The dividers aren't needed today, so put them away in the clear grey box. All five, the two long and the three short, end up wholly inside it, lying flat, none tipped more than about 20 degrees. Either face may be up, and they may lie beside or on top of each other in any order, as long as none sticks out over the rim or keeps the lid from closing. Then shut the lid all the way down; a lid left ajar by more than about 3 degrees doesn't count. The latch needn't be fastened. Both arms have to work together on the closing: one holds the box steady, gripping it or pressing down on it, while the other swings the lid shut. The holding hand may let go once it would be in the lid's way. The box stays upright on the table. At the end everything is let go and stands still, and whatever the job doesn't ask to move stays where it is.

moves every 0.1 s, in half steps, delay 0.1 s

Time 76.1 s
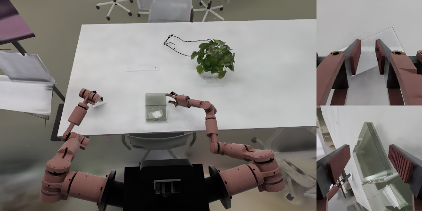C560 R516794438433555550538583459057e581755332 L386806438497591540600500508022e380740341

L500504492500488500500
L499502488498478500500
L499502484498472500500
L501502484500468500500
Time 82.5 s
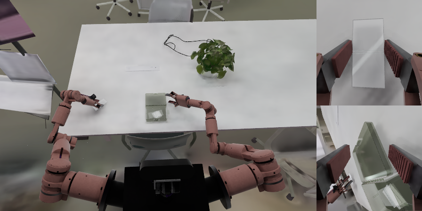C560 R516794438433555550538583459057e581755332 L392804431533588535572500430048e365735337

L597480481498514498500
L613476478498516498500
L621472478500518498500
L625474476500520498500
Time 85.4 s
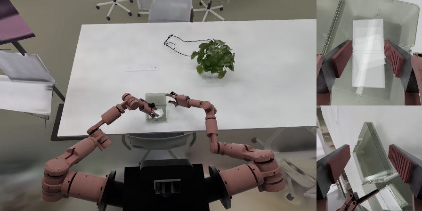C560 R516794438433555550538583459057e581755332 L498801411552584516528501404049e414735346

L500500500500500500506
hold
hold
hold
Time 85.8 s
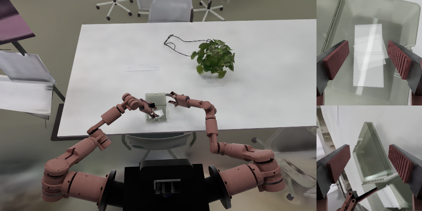C560 R516794438433555550538583459057e581755332 L498801411552584516528501404057e414735346

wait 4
L500486500
L500472500
L496462500498492502500
L490456497498484504500
L482472493498466508493
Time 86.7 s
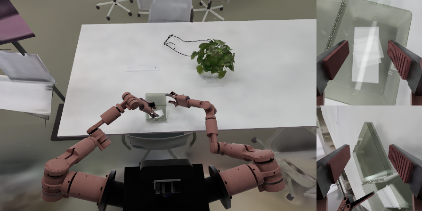C560 R516794438433555550538583459057e581755332 L497796410551585516532499405057e414735346

L474490491497450510493
L469500484500440508489
L467498484502434508493
L467500482506432504490
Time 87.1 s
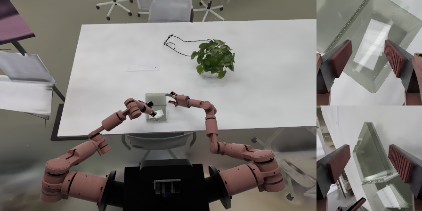C560 R516794438433555550538583459057e581755332 L490792409534588534568502426047e416742341

L467496482510430501493
L467500480512432497490
L469498480516434493493
L471500480518444491492
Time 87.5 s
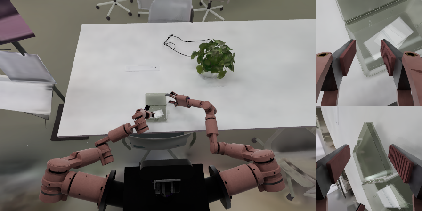C560 R516794438433555550538583459057e581755332 L482792406511584553596505472036e423750331

L475500485518452491495
L483502489512468495495
L492502492506482496500
L496500496504492498500e498500500
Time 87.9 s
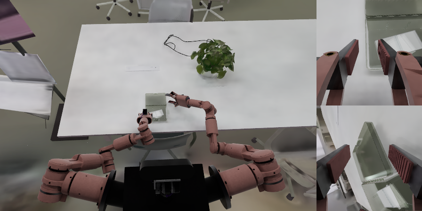C560 R516794438433555550538583459057e581755332 L477791404498577564600500503029e427754324

Le494498506
hold
hold
hold
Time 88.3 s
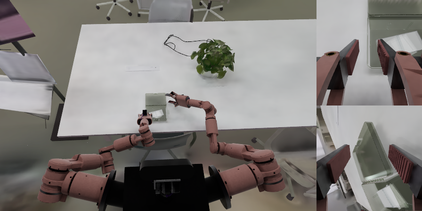C560 R516794438433555550538583459057e581755332 L477791403496576565600500505028e427755323

R494508504 L498516498
R486516507 L498530496
R477522513 L498538496498500500493
R473526519 L500538498498500500493
R475520517 L498520500500500500473
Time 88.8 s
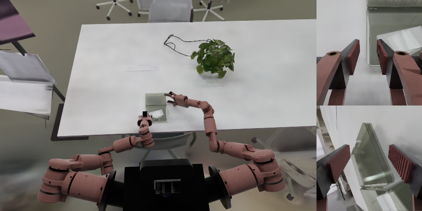C560 R513798440433555550538583459057e580753334 L477797403497576565600500505024e426756322

R481514511 L498506500500500500477
R492506506 L500500500500500500489
hold
hold
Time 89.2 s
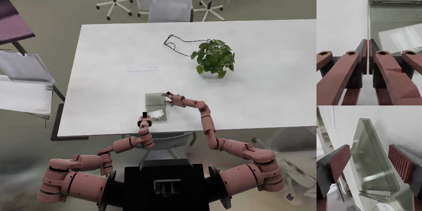C560 R509801442433555550538583459057e579751337 L477799403497576564600499506002e425757322

hold
R498498500504496498500
R498496500508494496500
R496492500514486491500
R492488500521480487500
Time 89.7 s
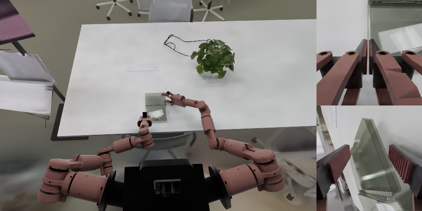C560 R509800442432554550541584465057e579750337 L477798403497576565600499506002e425757322

R490484499529472481500
R488482497535466478500
R490478495539464476500
R492480492541464476500
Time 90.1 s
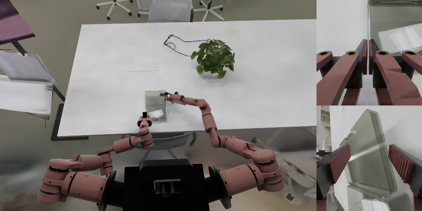C560 R507796442429552547558581497057e582750339 L477798403497576565600499506002e425757322

R493480488543464476500
R493480488543462476500
R495482486541462478500
R499482486541464480500
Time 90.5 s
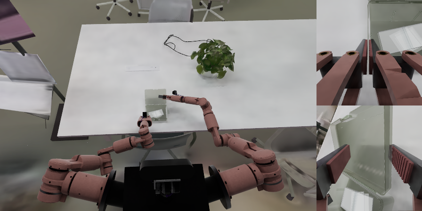C560 R505792439425551543566564540057e587750341 L477798403497576565600499506002e425757322

R503484482541462482500
R507482480539462484500
R509482480539464484495
R509484480541464486495
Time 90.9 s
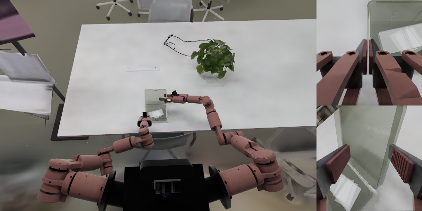C560 R505788435420548535556537574057e591750343 L477798403497576565600500506002e425757322

R509484476539464488494
R511482475539464488500
R514484471539464488495
R514486471539464490500
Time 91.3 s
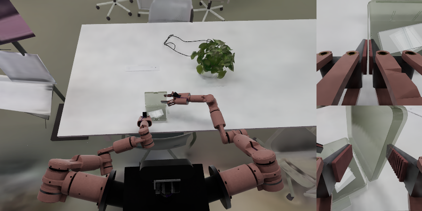C560 R507784429416547527533506594050e596749345 L477798403497576565600500506002e425757322

R511488473541464490495
R509488474541464490500
R509488474542464492500
R509488476542466492500
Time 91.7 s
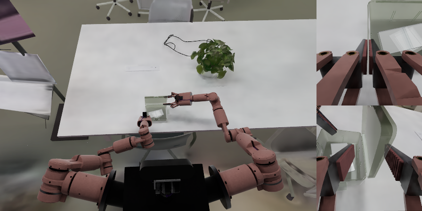C560 R509781423413545517505473596045e600748347 L477798403497576565600500506002e425757322

R508498468543466490500
R506504460543466490500
R504510458539468490500
R502516458537470488500
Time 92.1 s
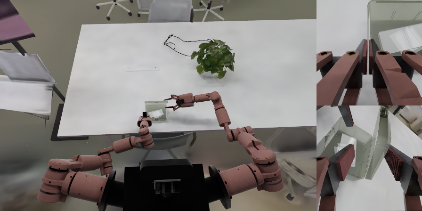C560 R511780416412547509478444580045e604748347 L477798403497576565600500506002e425757322

R502516464533476490500
R501516472526480491500
R501512482516486495500 L500500500500500500518
R501506490510492497500 L500500500500500500518
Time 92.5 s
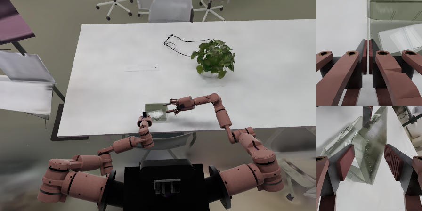C560 R511783409414551505462430561045e606750346 L477798403497576565600500506003e425757322

R500502494504496498500 L500492494500500500514
L501484486
R500502498504498498500 L502464468e513506483
R500506498508496498500 L500446454
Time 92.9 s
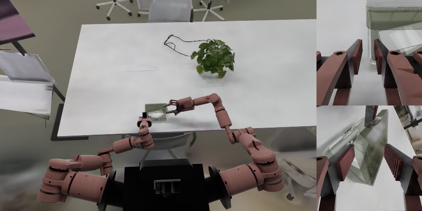C560 R511783408415552504459429557045e606750345 L476796400496576565600501505018e426757321

R498510494510494497500 L490446455500500498509
R498510492512492495500 L478450463500500498509
R498510492514490495500 L457458472500500498523
R500512492514490495500 L441462479500500500518
